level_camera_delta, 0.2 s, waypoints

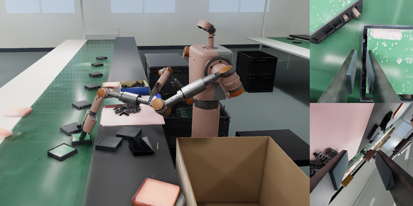R -19 615 1818, -43 42 -80, 32 -76 -57, 40. L -409 737 1430, -43 90 -12, -27 0 96, 13. Camera 729, 0 34 94, 100 0 0

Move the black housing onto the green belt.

R500500500500500500499 L502492500500500499498
